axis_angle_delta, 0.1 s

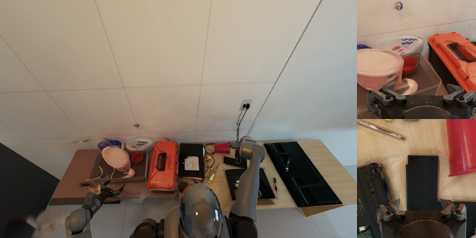R 523 -466 49, 0 0 -100, 97 -26 0, 84. L 302 461 273, 78 -30 -55, -36 -93 0, 103. Camera -75 68 1272, 68 -3 -73, -5 -100 -1

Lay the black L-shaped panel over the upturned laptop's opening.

right position: 0.3 0.1 0.0; rotation: -0.83 -0.51 0.23 0.2; gripper: 8.4
